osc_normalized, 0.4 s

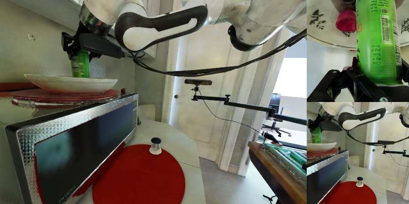R 939 54 464, 78 -23 -58, 28 96 -1, 64. Camera 478 391 400, 31 -93 -21, -94 -33 7

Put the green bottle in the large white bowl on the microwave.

[0.012, 0.004, -0.089, 0.000, 0.000, 0.000, 0.45]
